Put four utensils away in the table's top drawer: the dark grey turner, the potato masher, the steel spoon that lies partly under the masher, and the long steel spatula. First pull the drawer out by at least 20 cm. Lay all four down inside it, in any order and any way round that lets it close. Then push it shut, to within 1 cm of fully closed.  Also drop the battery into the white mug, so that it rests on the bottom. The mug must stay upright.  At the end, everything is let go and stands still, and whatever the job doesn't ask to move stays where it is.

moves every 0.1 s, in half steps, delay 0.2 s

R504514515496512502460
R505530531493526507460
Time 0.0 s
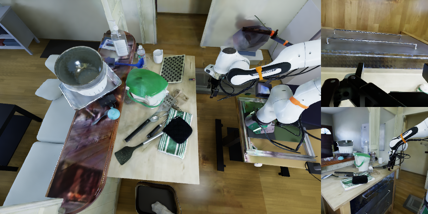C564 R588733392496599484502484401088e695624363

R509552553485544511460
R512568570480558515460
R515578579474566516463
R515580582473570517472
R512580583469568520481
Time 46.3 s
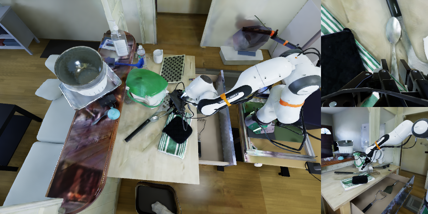C564 R514736356448584484455489589025e651634359

R440572509500498507500
R443560504500498507500
R450548501500498507500
R455540497501498506500
R464526499501498506500
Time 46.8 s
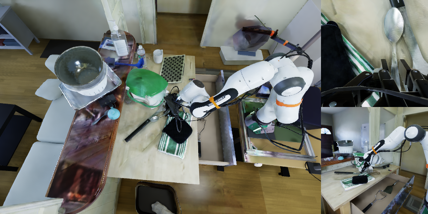C564 R508750358449585484454490588025e640640362

R470516501501500506500
R477508501503500507500
R480504500503500507500
R483502500503500507500
R484504501501498506500
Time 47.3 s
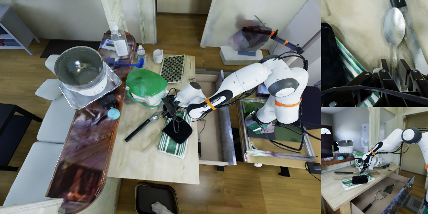C564 R505753358449585483454490588025e636644362

R486506500
R490506500
R493504500
hold
hold
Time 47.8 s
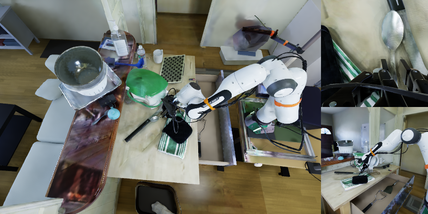C564 R503754358447583483454489588025e635645362

R503496500
R503496500
R503498500
R504498501
R504498501
R504498501
R504498501
R504498501
R504498501500500500476
R504498501500500500476
R504496501500500500478
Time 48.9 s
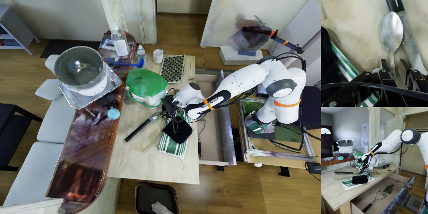C564 R502754358447583483454488588023e635645362

R504496501500500500488
R501492496504500505491
R497488490506498512491
R493486485510498517491
R494488484510498520491
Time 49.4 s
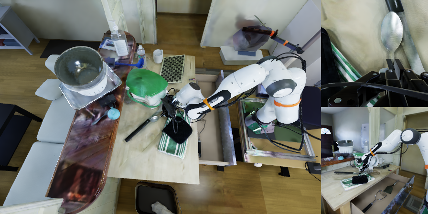C564 R501753358445582484454486588009e635645362

R495490487510498520491
R495490489510496517491
R493492493510498517491
R490492493510498517491
R494482488510498514491
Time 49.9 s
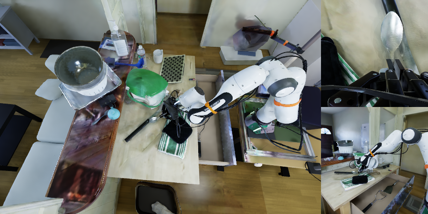C564 R500749355437576487454476586009e635645362

R499470484507500510491
R507456483504500505491
R518444481503502500491
R526436484
R533434482499504492491
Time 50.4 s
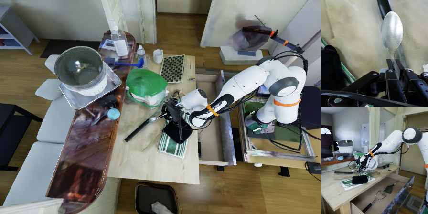C564 R499745352431572490455469584009e636644362

R536440481495504489491
R535448486495504489491
R529470491497502490491
R522488496497502490491
R517504500497502493491
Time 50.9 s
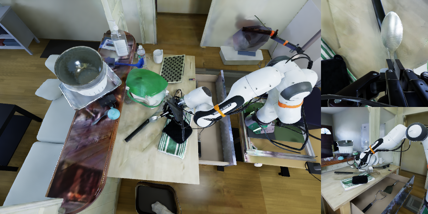C564 R501733349431572491456469584009e643638355

R513508502497502493491
R510508500499502494491
R508506499
R507502497
R507500497
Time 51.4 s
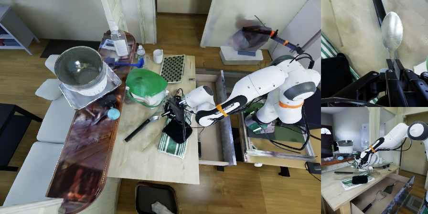C564 R503732349433573491456470585009e645637354

R504498498
hold
hold
hold
hold
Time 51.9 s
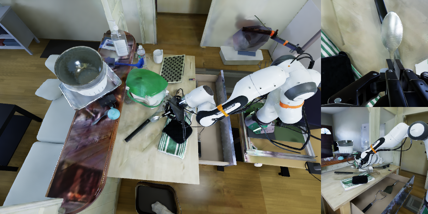C564 R504732349434574491456471585009e647636354

hold
R527500483502490494491
R554498465505480489491
R598494445507464483491
R633488430510452480491
R661486426508444479491
R676486429506440477491
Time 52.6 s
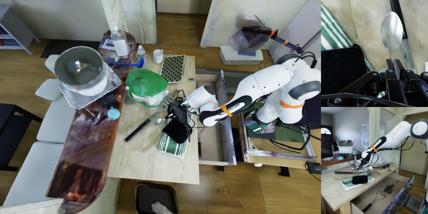C564 R511733344440579486446473580009e651634354

R682490438504440481491
R683496444500440483491
R682502451497440488491
R681506457494442488491
R678508460491444491491
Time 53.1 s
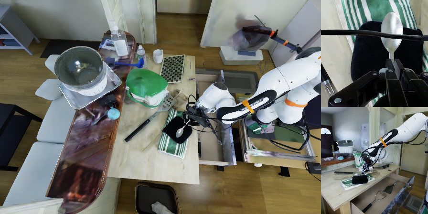C564 R542733330462588470418483554009e671626355

R676510463487446494491
R663526464485450497491
R652540463483454500491
R620570463483462503491
R594596461485470504491
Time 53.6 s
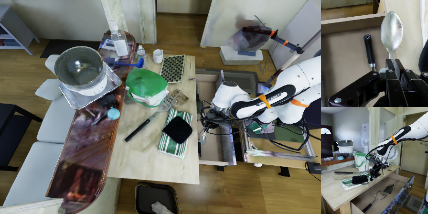C564 R576738323484588456403495524009e689624357

R556626463489480505491
R520650468495488507491
R492670477500494507491
R477686481505496506491
R469686495507498505491
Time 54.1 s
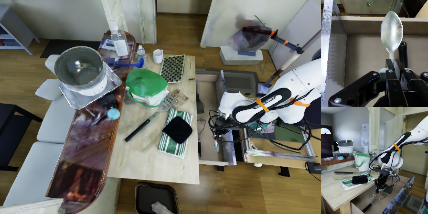C564 R595756315493584446400498509009e687624357

R463682503507498505491
R461662507507498505491
R461646507507500507491
R461618499507500507491
R463594491507500507491
